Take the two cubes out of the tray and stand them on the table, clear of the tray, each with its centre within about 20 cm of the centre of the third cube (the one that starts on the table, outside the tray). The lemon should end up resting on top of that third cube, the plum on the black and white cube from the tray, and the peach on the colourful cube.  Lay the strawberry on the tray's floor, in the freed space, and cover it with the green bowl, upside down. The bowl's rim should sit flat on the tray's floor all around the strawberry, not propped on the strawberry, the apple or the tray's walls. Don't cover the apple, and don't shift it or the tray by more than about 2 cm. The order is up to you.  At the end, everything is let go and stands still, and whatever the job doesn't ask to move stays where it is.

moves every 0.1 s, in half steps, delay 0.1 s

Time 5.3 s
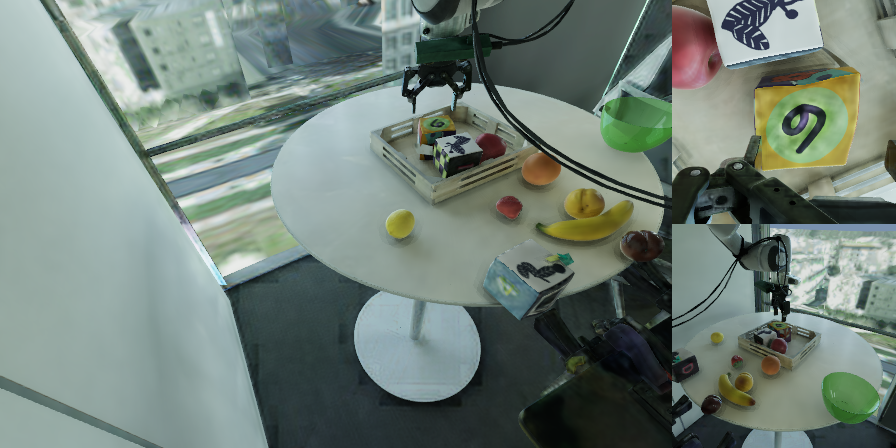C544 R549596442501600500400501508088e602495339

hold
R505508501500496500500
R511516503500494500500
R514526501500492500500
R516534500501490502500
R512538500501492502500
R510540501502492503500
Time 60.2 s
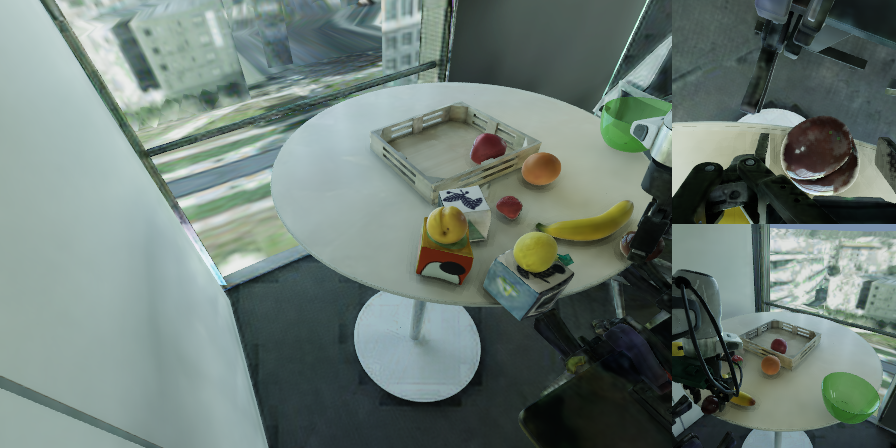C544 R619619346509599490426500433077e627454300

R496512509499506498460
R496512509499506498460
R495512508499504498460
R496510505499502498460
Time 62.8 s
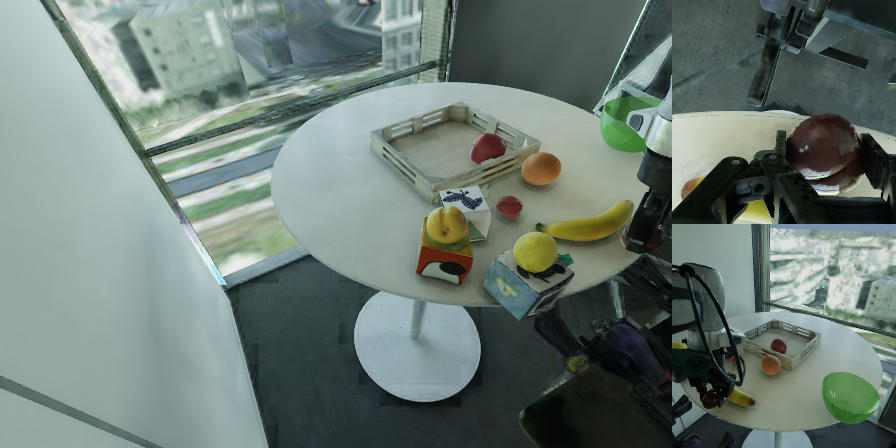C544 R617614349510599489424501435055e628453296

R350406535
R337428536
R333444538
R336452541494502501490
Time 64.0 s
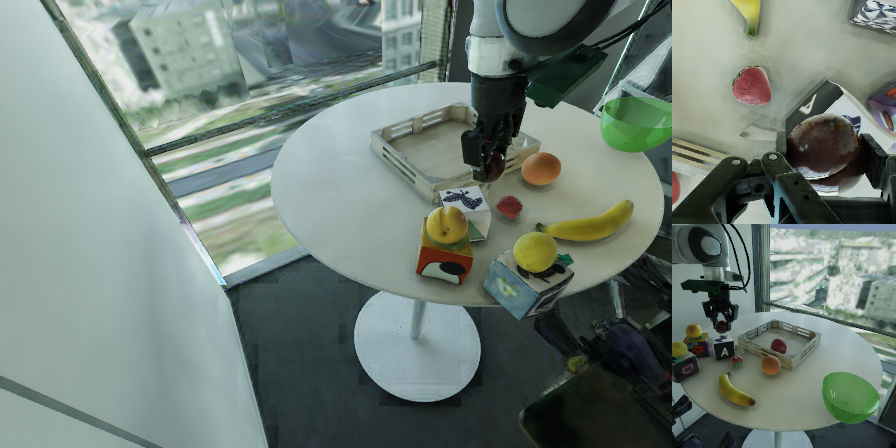C544 R556591373509599494425503434055e614457301

R464532491490502499490
R478530483491500501490
R482522483494500501490
R483516484
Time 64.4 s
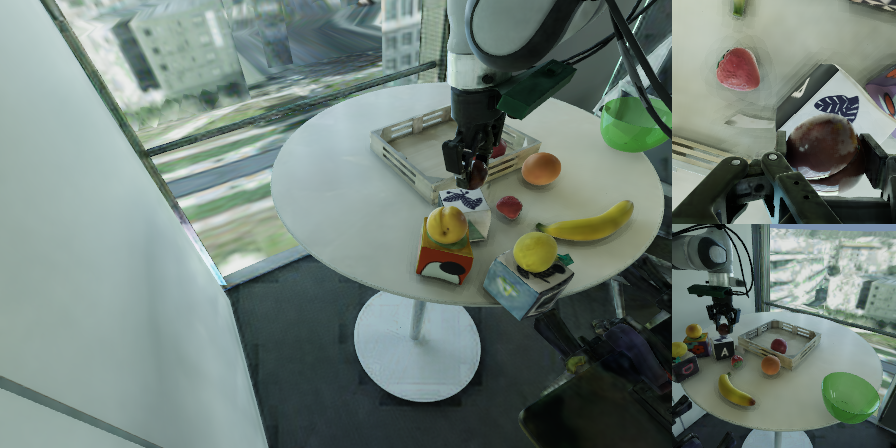C544 R553597375510599491424502435055e609461307

R482516485
R483516487
R485514483
R490512480
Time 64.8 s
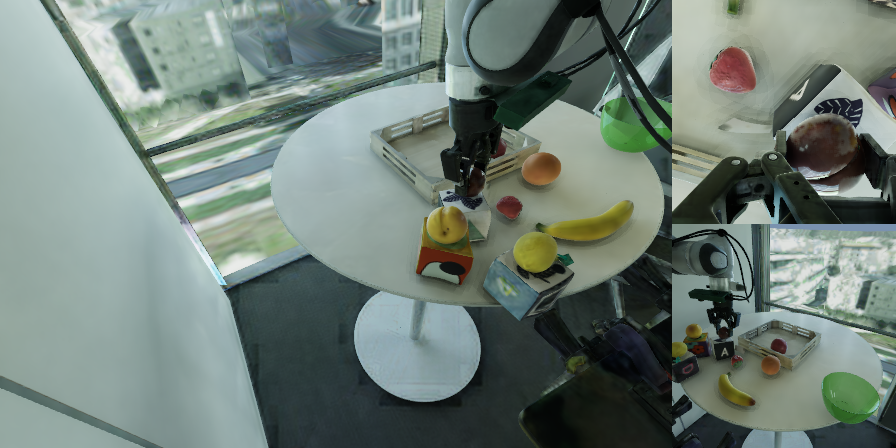C544 R552600375510599490424501435055e608462309

R490504480
R491498482
R491496482
R491494482
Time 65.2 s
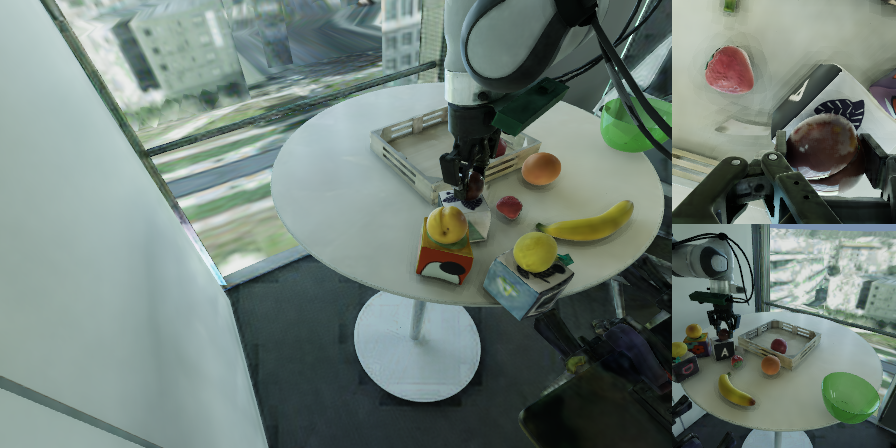C544 R552602375510599490424501435055e608463310

R491494482
R491494482
R491494482
R492494484
R496494486
R498494489
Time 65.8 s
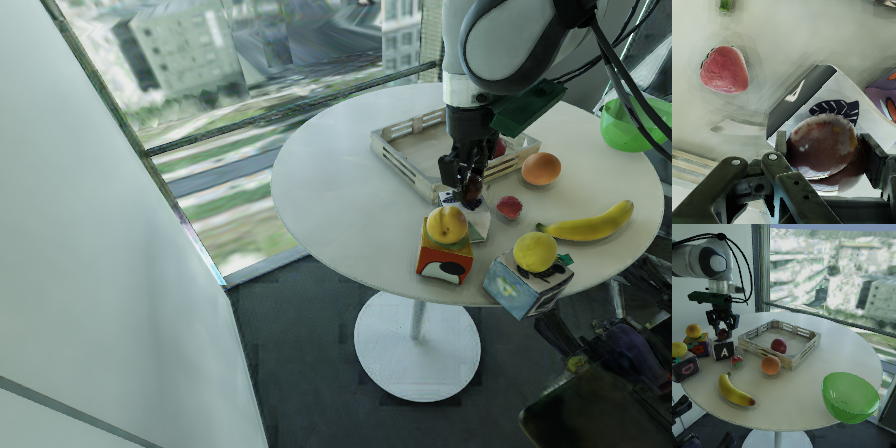C544 R551602373510599490425501434055e607463309

R500494493
R502494496
R502496499
hold
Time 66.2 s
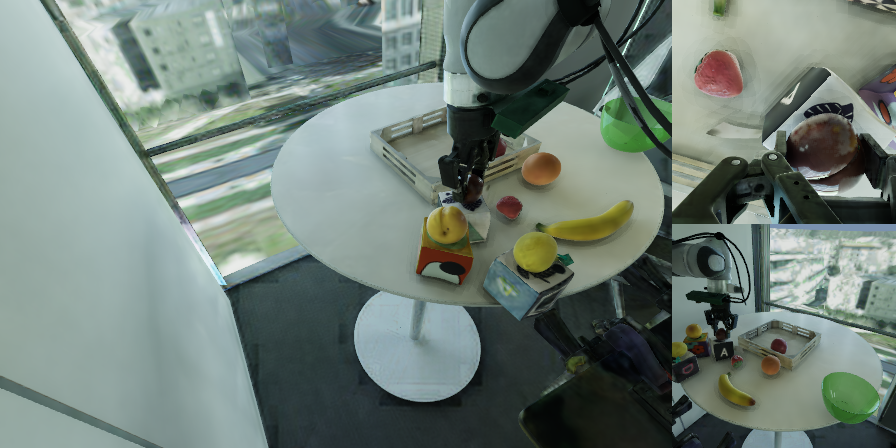C544 R551602372509599489424500435055e608462309

hold
hold
hold
R499500503500498500525
R499500503500498500525
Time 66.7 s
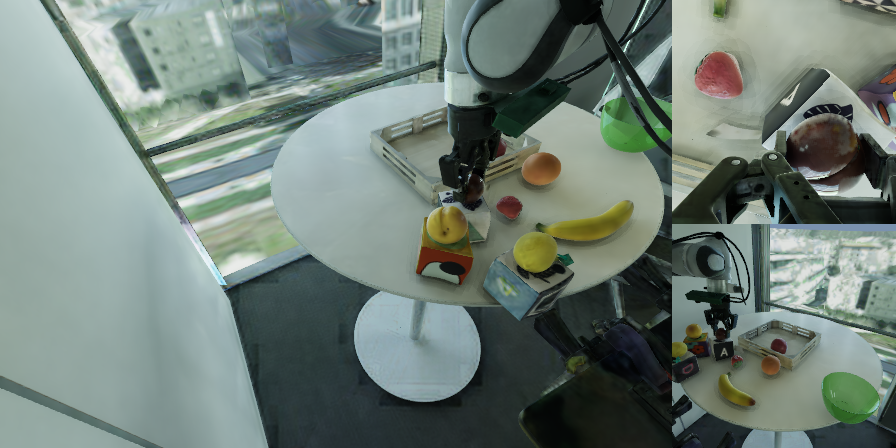C544 R551601372509599489424500435055e608462308

R499500503500498500525
R499500503500498500519
R499500503500498500510
hold
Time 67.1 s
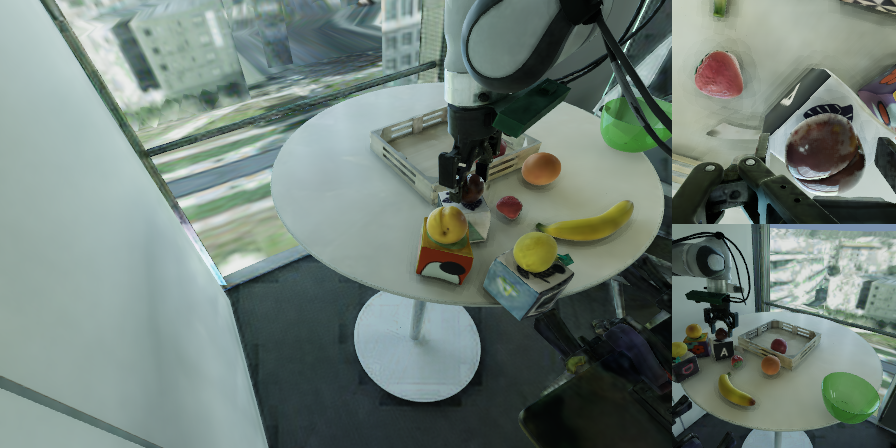C544 R551601372509599490424500435078e608462308

hold
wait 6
R503482498
R506462494
R510432494
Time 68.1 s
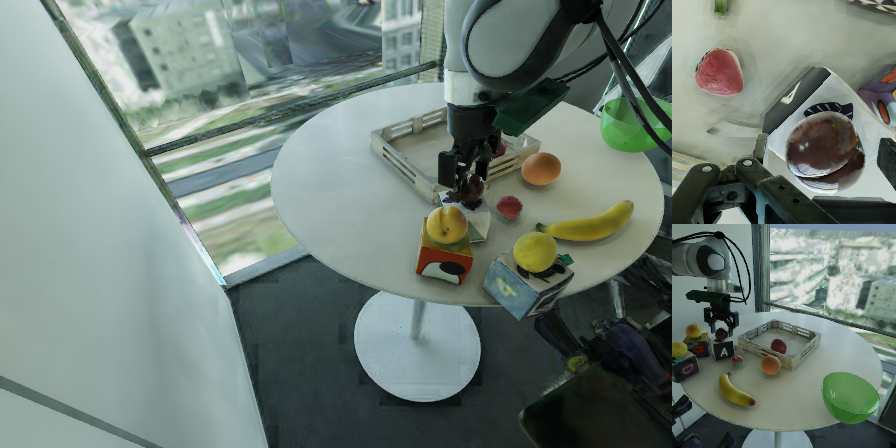C544 R551601372509599490425500434079e608462308

R514408492
R536400494500498500493
R556402499502496503493
R588434514505492509495
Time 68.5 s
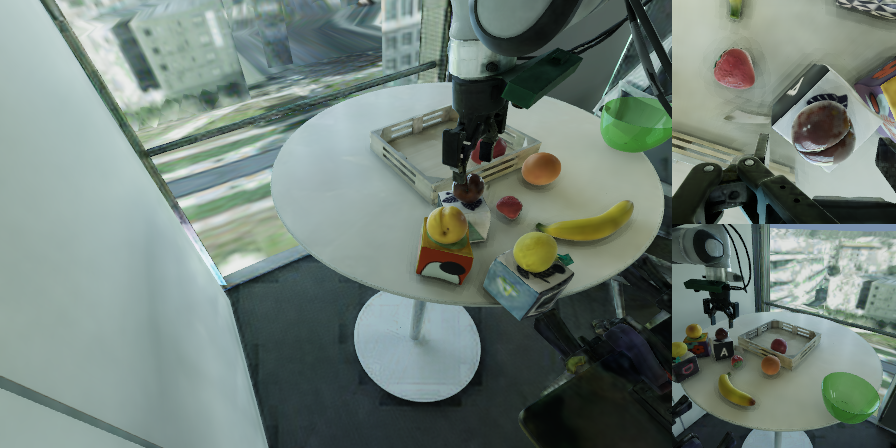C544 R552590374508599492425501434075e612458303

R617468523509490511500
R622518520509490511500
R612556514510492513500
R578586502508494509500
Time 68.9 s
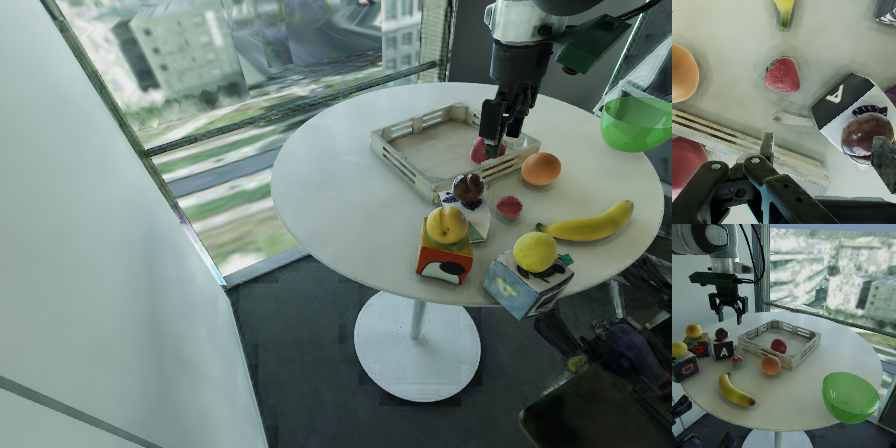C544 R566584380504600497429501430072e619455297

R551602492504496507500
R524598490
R510590494
R506568494
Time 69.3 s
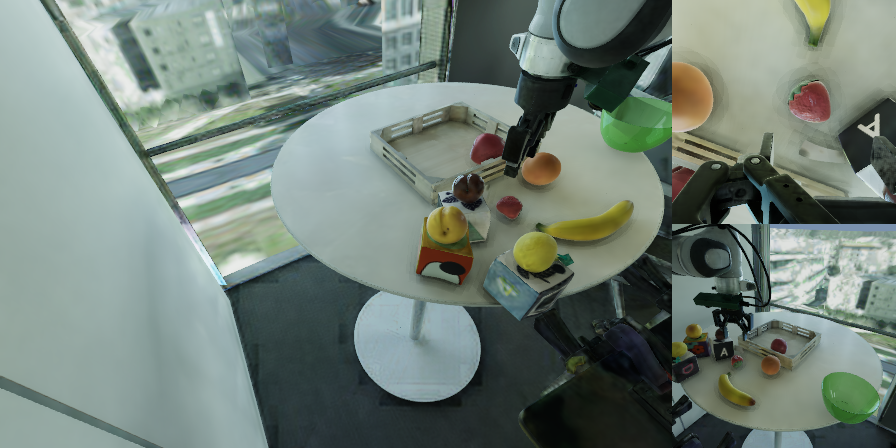C544 R575597380501600500430500428072e619455300

R508548493
R509528495
R507516496
R506508499
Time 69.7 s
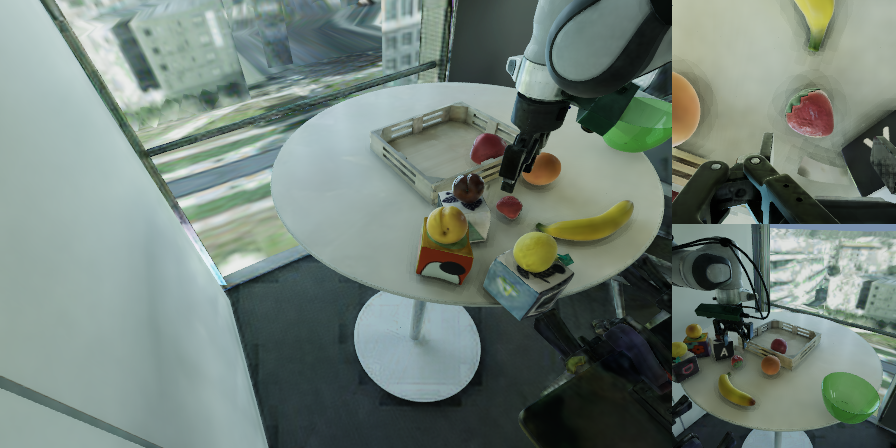C544 R575603379500600500431500428072e617458304

R506508499
R506508499
R506508499
R505508497
R502506496
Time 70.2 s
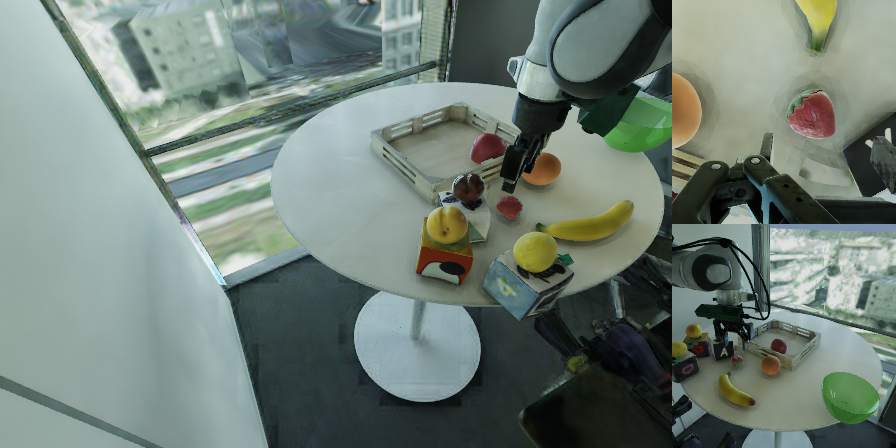C544 R575603379500600500430500428072e617458304

R499504498
hold
hold
hold
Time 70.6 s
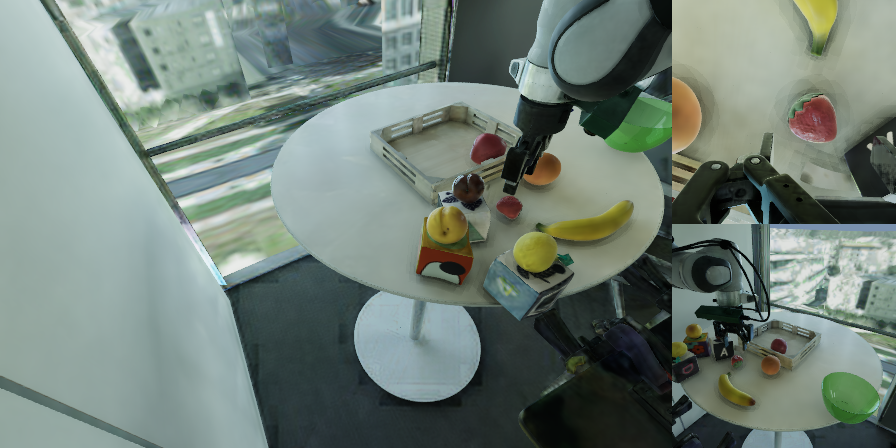C544 R576604378500600500430500428072e617458305

hold
hold
hold
hold
hold
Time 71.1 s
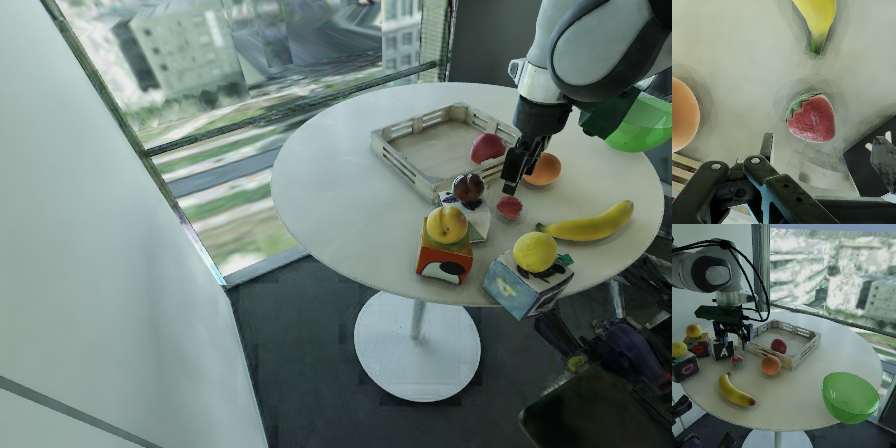C544 R575604378500600500430500428072e617458305

R499506505500488500500
R496512509500478500500
R496524509500460500500
R496532509500446500500
R498540508500436500500
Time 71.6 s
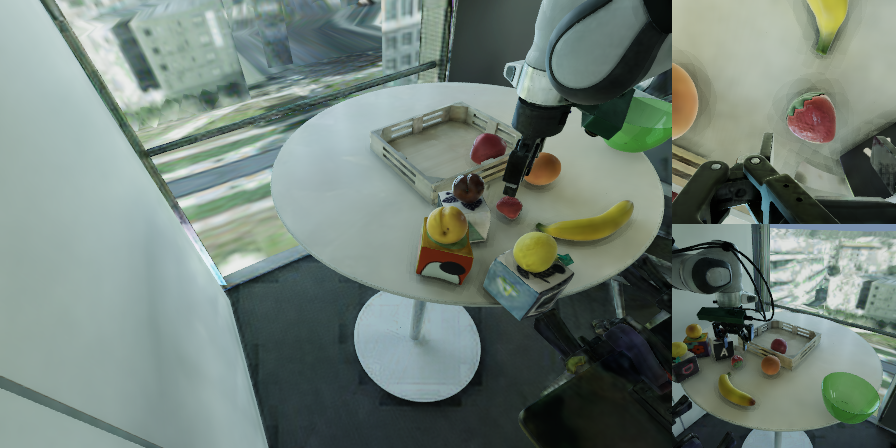C544 R575606379500600500440500420072e617458306

R499542510500432500500
R499548510502442499500
R499552510502454499500
R498552508502470499500
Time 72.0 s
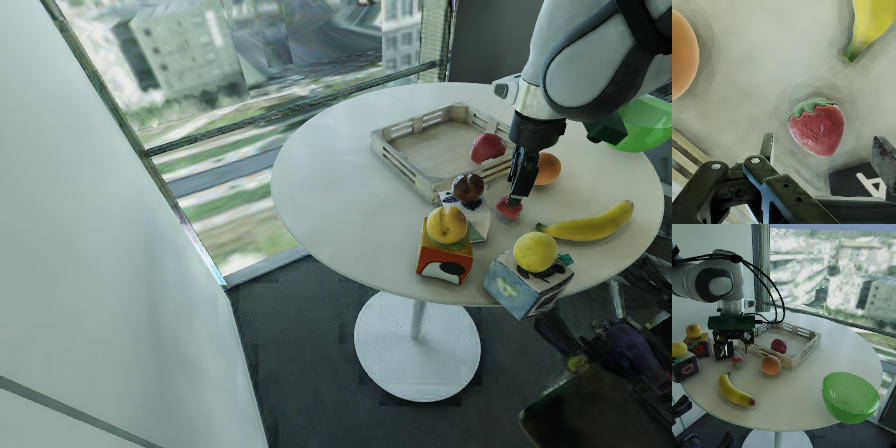C544 R575611379499600500466500406072e615461310

R498552508499482498500
R498544508500490500500
R498536508500494500500
R500528504
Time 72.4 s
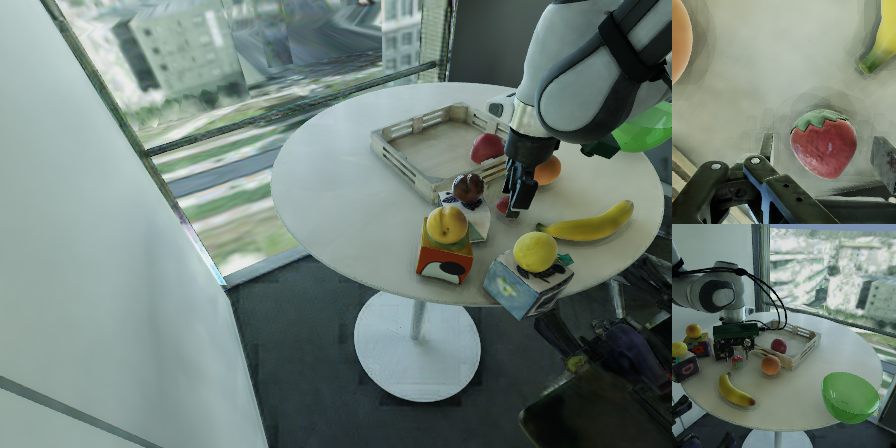C544 R575619379500600499474499403072e614464315

R501524502
R501514502
R502508503
R500502504
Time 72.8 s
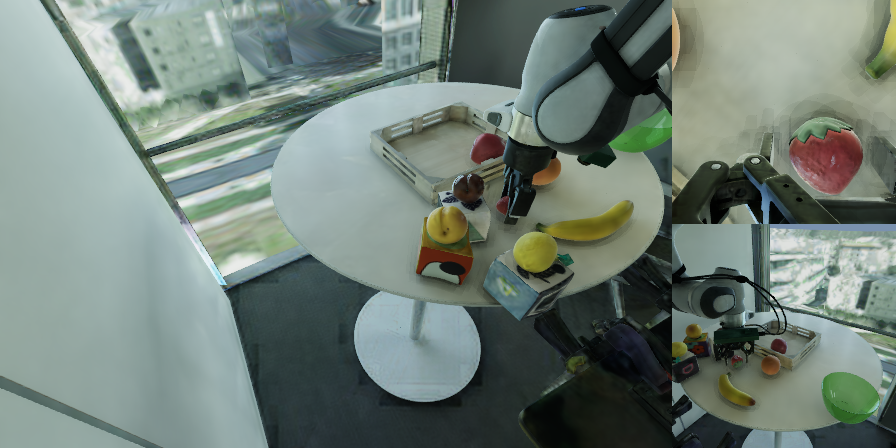C544 R575622378500600499474499403072e613466318

R501500506
R501500506502498499460
R500500504502498499460
R497500502500500500460
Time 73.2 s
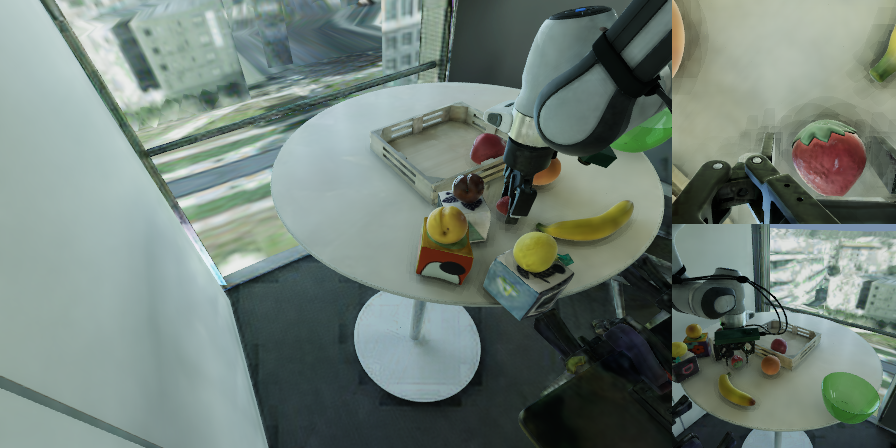C544 R576622379500600500476500403066e613466318

R495500499500502500460
R495502499500502500460
R498502497500502500460
R499502498500502500460
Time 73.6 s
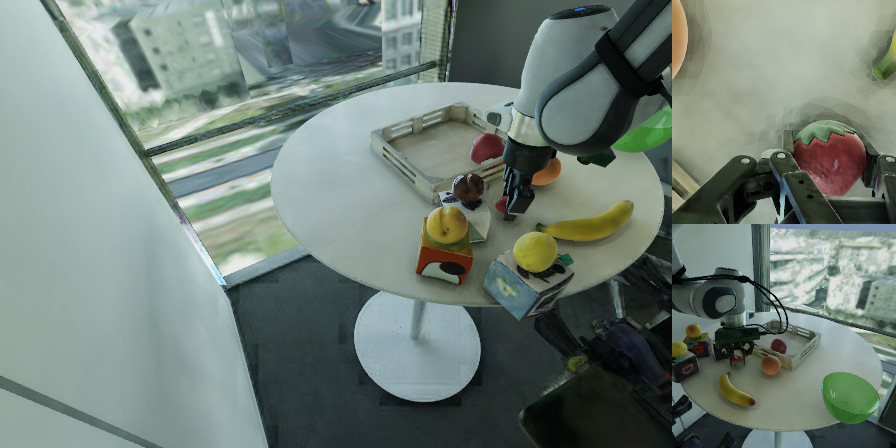C544 R576622379500600500476500403046e614466319

R499502498500500500460
R501502497
R502502499
R502502499
R502502499
R502502499
R502502499
R502502499
R502502499
R503480493
R505458490
R505414490
R506368491
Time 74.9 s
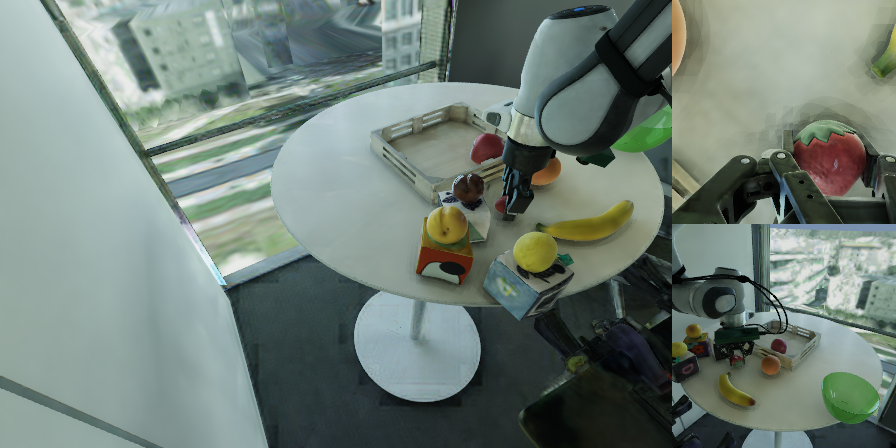C544 R575621379500600500476500403046e614466317

R504340502499504498490
R499330514497508499490
R480368552497518499490
R459412590497524502490
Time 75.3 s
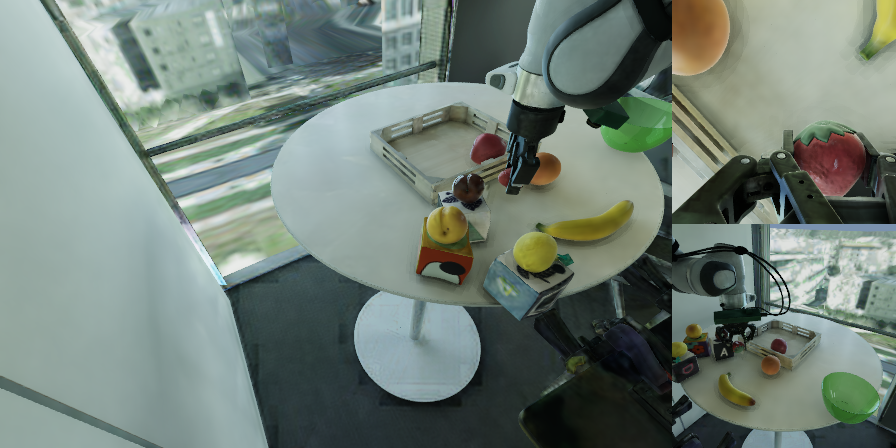C544 R574604383501600502474502404046e618460309

R442468621495534503490
R433512644492540502490
R428540656491544501490
R426554664491546501490
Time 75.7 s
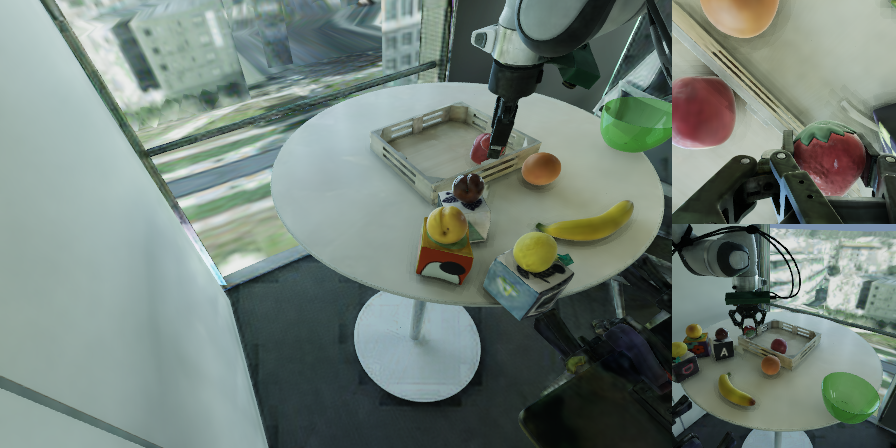C544 R568596399500600503460503408046e616462313

R422556669493546500490
R419550668495544499490
R419542664495542499490
R419536659496540500490
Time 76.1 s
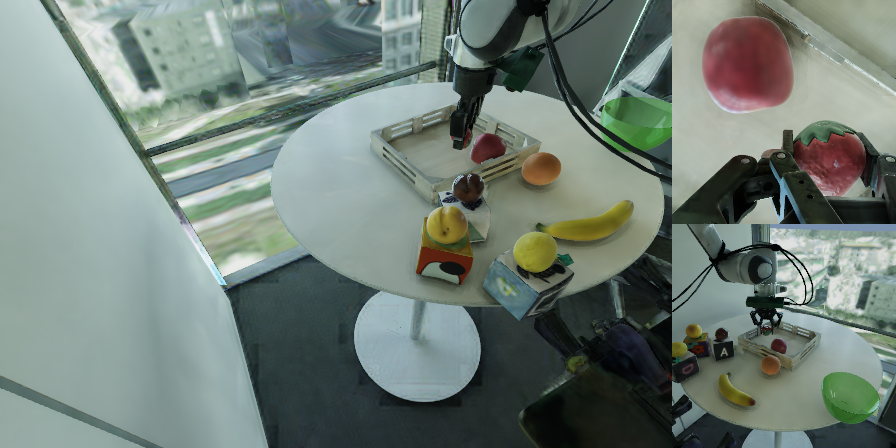C544 R560605422500600502441502419046e609478330

R424530642496536500490
R430526624496532500490
R443532588496522500490
R452540560497514502490
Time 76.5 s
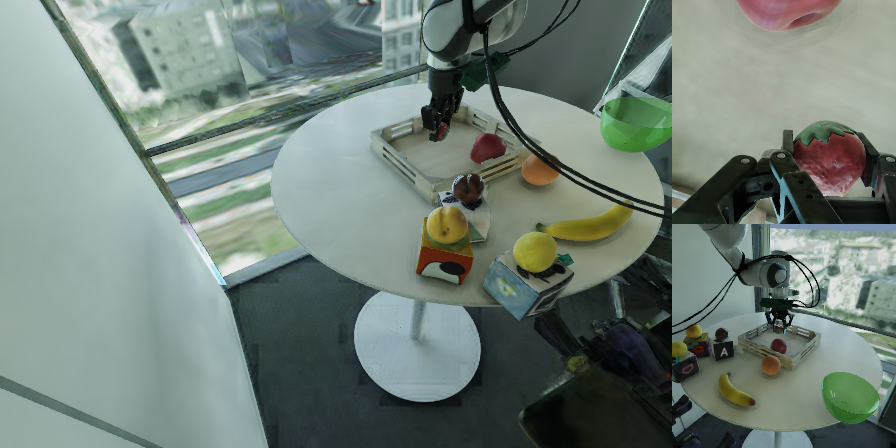C544 R553611441501600501428502431046e603498340

R461536533497508502490
R470528516497506502490
R475516506
R479506501
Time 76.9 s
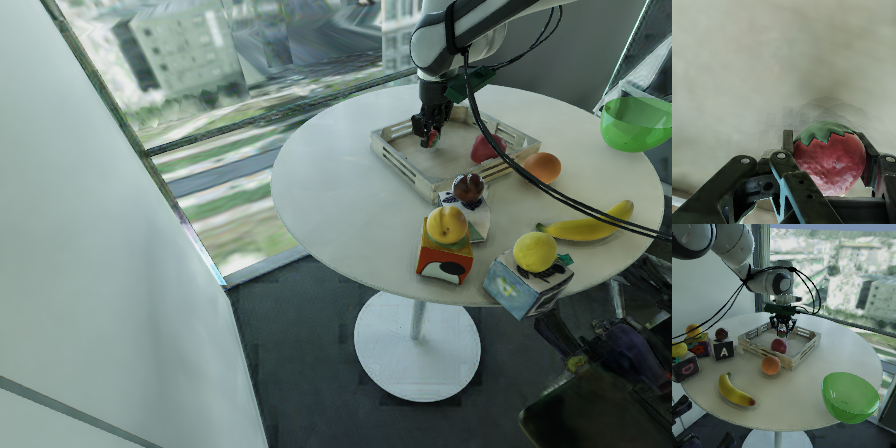C544 R550619447501600501425501434046e601510345

R482498494
R485498490
R486498488
R486498488
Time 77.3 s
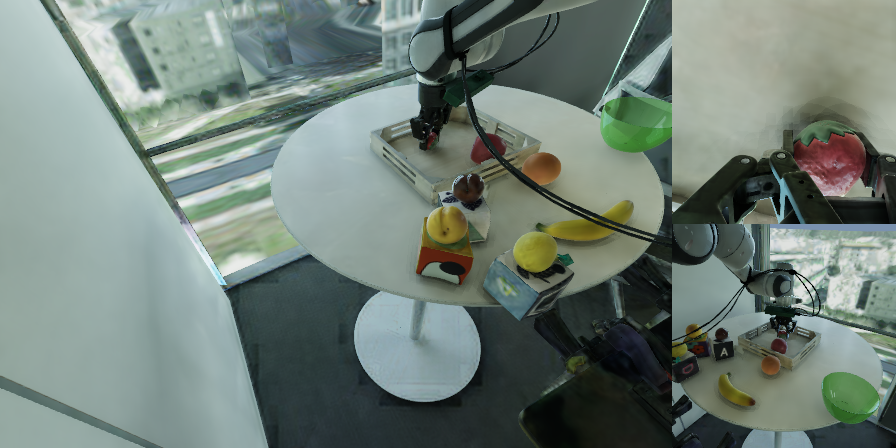C544 R550621447501600501425501434046e600512345

R486498488
R486498488
R486498488
R486498488
R486498488
R486498488
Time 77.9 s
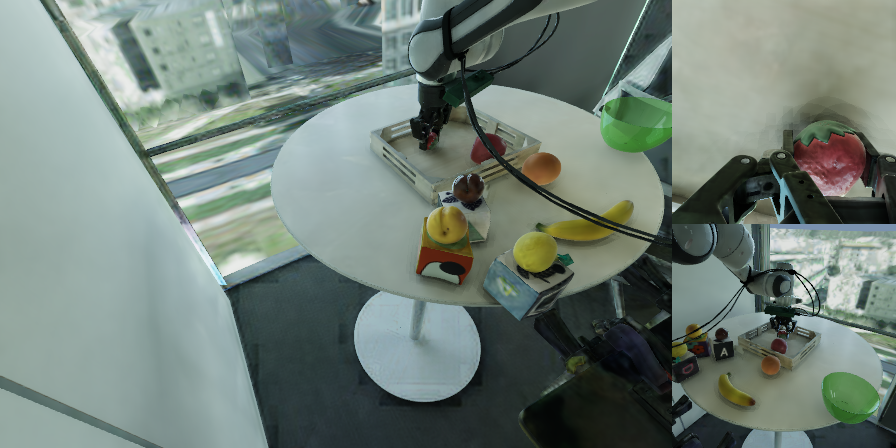C544 R550621447501600501424501435046e600512345

R486498488
R486498488
R486498488
R488498488
R493498492
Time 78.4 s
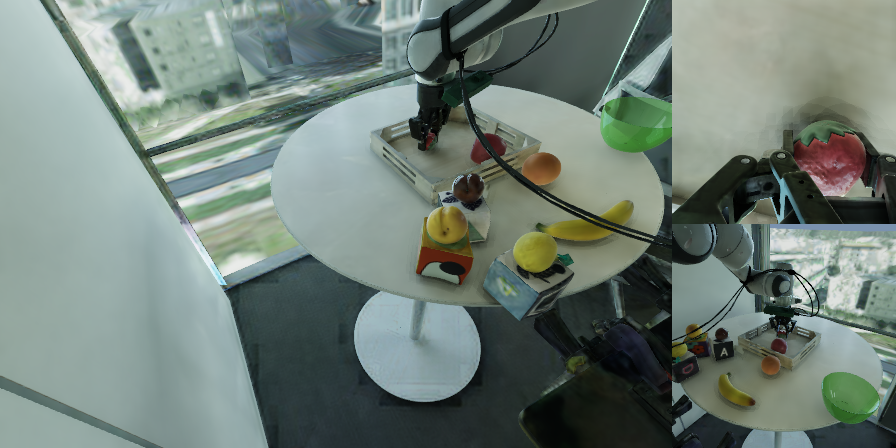C544 R548621446500600501424501435046e599512345

R499498494
R501498497
R501498497
R501498497
hold
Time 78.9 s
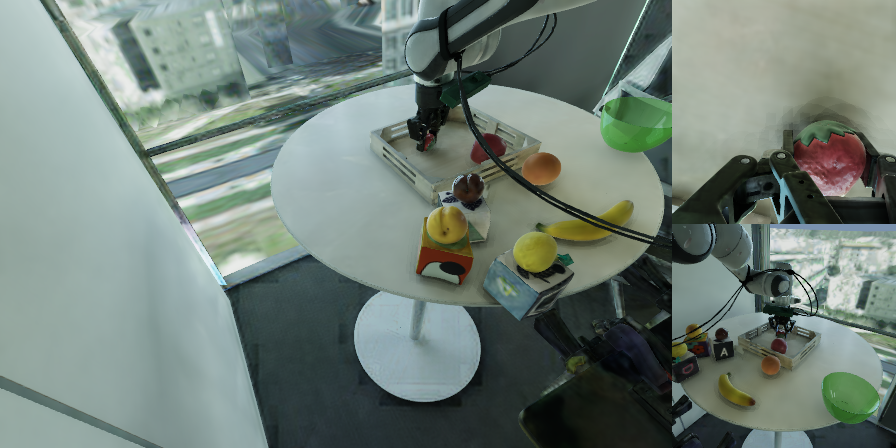C544 R548621446500600500424500435046e599513344

hold
hold
R502498503
R502498503
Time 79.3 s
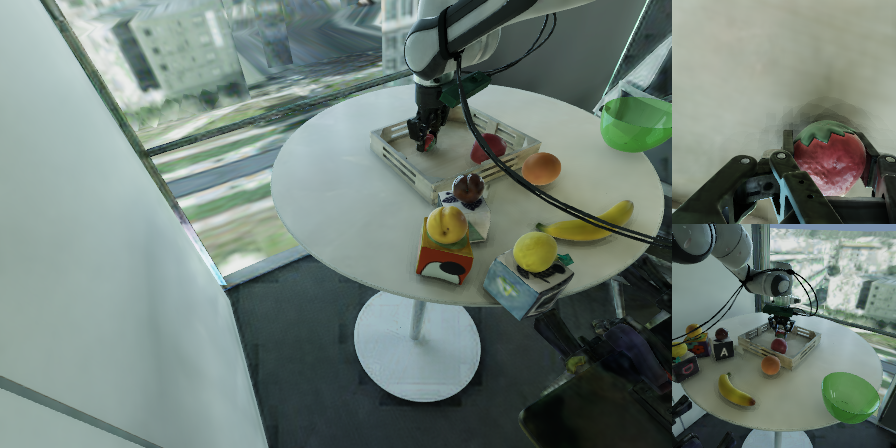C544 R548621445500600500424500435046e599513344

R502498503
R502498503500498500524
R502498503500498500524
R502498503500498500524
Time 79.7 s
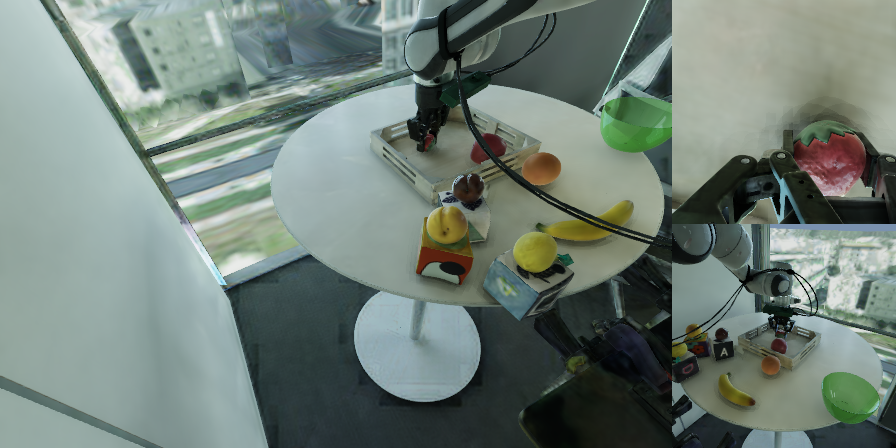C544 R548621445500600499424500435048e599513344

R500496504503500501518
R499494503501500502510
R497494502
R497494502
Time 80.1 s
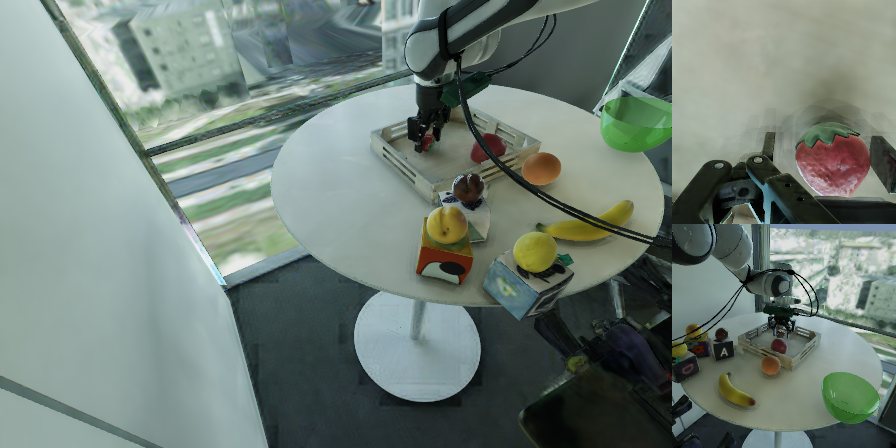C544 R548621445501600499424500435070e599513344

R498496501
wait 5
R500476500
R500454500
R504418500502502499500
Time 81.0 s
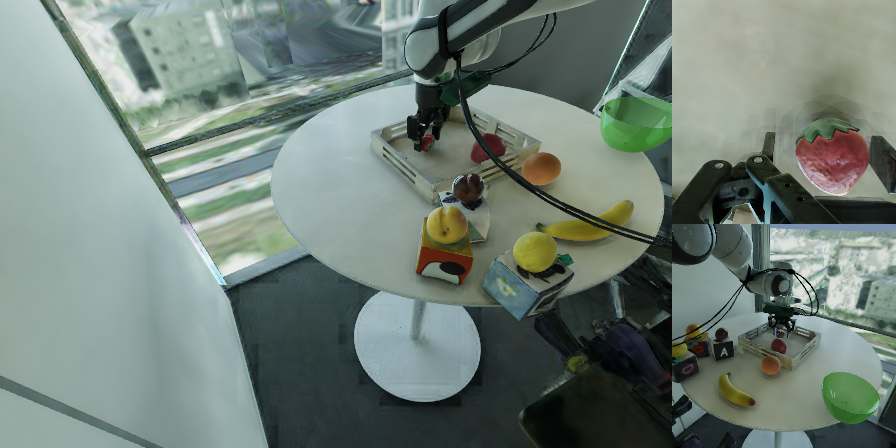C544 R548620446500600500424500435070e599512344

R511390495501504497500
R542392489500518488465
R574406483499534479465
R621436483503556466468
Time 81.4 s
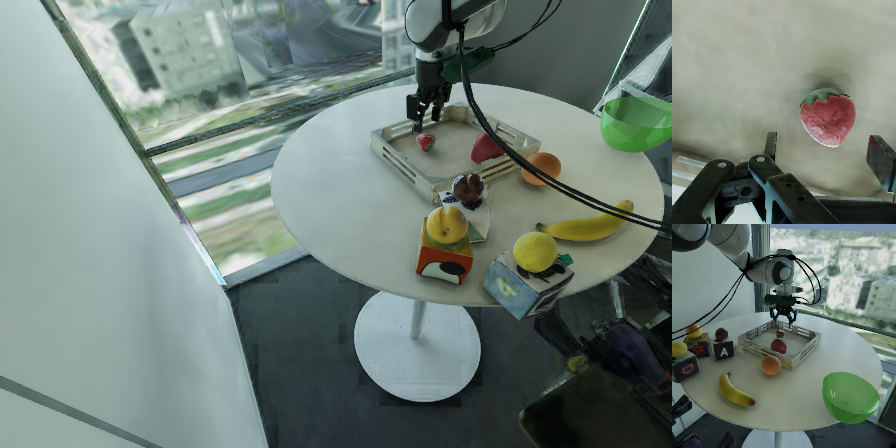C544 R548606449500600502422501437063e600506343

R654458484508572455477
R678472486515586447486
R690472486520592444495
R695468487528596441500
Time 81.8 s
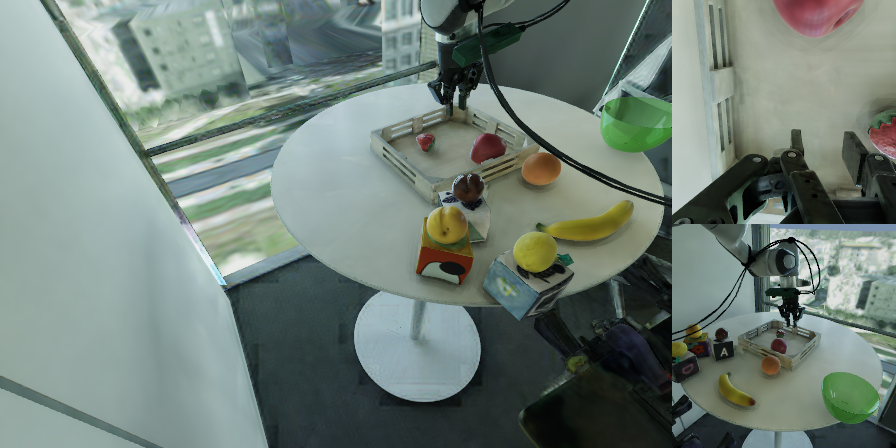C544 R568599449518598503407518467034e600499340

R696464489535596442500
R695462490542594442500
R692460489546590442500
R692460489554586442500
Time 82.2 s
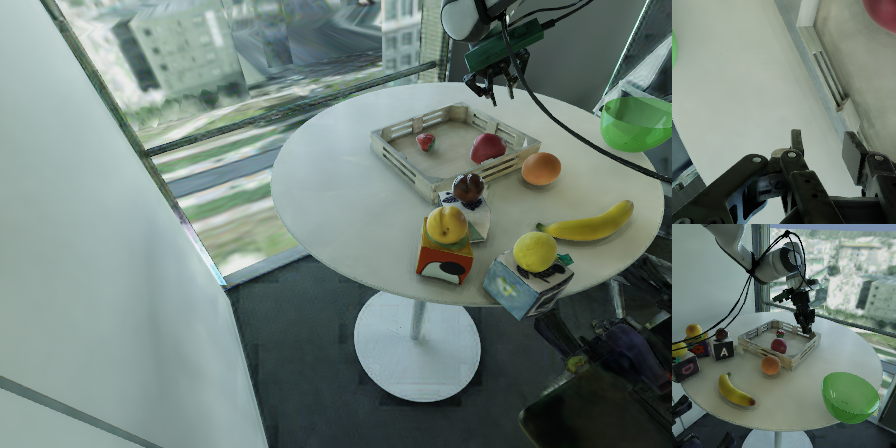C544 R597596450545589503412544517034e598497338

R691460492560584440500
R689464496567578441500
R687466499570574439500
R674470502570566441500
